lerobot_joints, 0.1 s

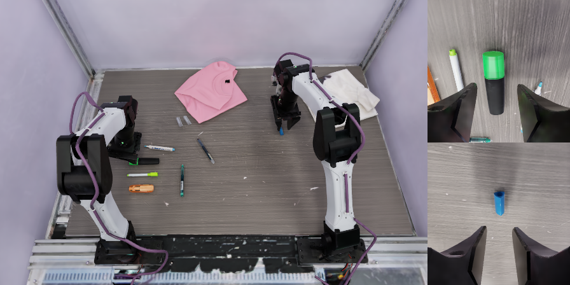R joints 13 133 114 -66 1 7, 425 -206 49, 8 1 -100, 11 -99 0, 32. L joints 0 104 70 -57 -18 -88, 316 323 49, -2 30 -95, 100 -2 -3, 48. Camera -159 15 966, 49 3 -87, 0 -100 -3
{"right_j1.pos": 12.7, "right_j2.pos": 133.1, "right_j3.pos": 113.7, "right_j4.pos": -66.2, "right_j5.pos": 0.8, "right_j6.pos": 6.6, "right_grip.pos": 37, "left_j1.pos": 0.2, "left_j2.pos": 103.9, "left_j3.pos": 69.7, "left_j4.pos": -56.7, "left_j5.pos": -17.8, "left_j6.pos": -88.4, "left_grip.pos": 54}

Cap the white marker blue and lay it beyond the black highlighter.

{"right_j1.pos": 12.7, "right_j2.pos": 133.1, "right_j3.pos": 113.7, "right_j4.pos": -66.2, "right_j5.pos": 0.8, "right_j6.pos": 6.6, "right_grip.pos": 36, "left_j1.pos": -2.6, "left_j2.pos": 108.2, "left_j3.pos": 79.8, "left_j4.pos": -60.9, "left_j5.pos": -8.6, "left_j6.pos": -86.3, "left_grip.pos": 38}
